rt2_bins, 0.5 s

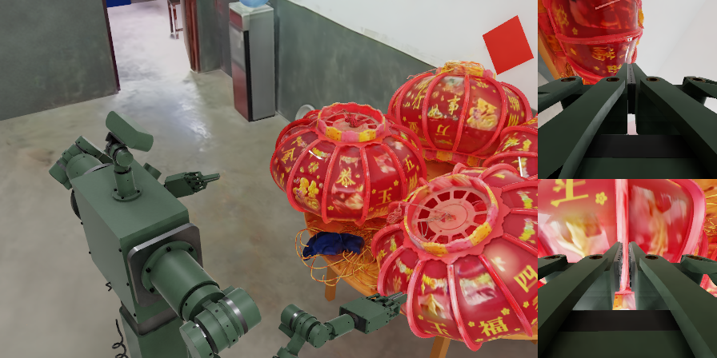R 601 -472 226, 96 2 -29, -9 97 -24, 7. L 570 435 169, 61 -70 37, -32 21 92, 0. Base. Head 0 34. Camera -294 -1004 1298, 51 65 -56, 78 -62 0

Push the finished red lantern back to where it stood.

0 135 125 127 128 128 128 237 128 128 128 128 128 128 255 128 128 128 128 128
